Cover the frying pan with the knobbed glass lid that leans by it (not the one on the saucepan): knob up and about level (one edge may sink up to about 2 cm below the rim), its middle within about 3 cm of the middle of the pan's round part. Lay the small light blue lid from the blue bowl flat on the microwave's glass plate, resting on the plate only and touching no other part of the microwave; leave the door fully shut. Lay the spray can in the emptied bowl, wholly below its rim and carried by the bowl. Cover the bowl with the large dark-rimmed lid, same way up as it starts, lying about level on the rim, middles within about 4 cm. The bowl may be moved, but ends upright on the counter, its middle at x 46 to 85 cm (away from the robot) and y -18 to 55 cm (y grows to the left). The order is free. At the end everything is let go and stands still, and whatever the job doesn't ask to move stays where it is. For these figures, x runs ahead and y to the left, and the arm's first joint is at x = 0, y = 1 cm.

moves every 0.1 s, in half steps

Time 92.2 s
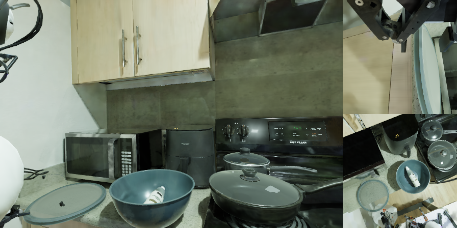C499 R380580389522535591492594466055e403444315

R515516564527500494500
R520528580531502493500
R518530575525502493500
R513528563521502495500
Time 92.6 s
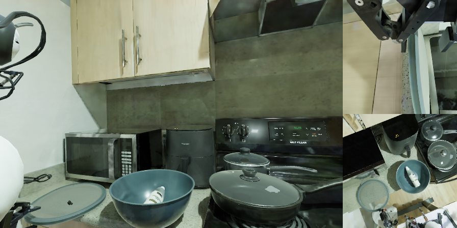C499 R383581399523522595495598479055e400451322

R505520539512500495500
R501510523507500498500
R498504511
R497498506
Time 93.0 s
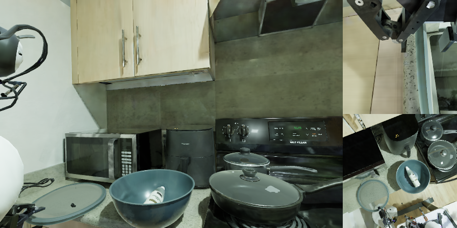C499 R383583402524519595495598482055e398455326

R499496504503500500460
R500498503503500500460
R500498503501498499460
R500500500501498499460
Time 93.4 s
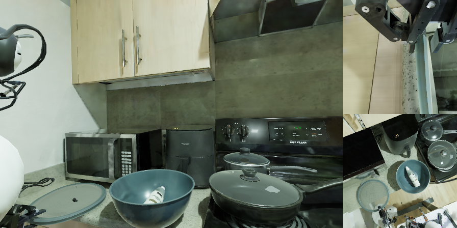C499 R383583403524518596495598483031e398455326

R500500500501500499469
R500504497500500500477
R498510496497500500478
R500512494496500499478
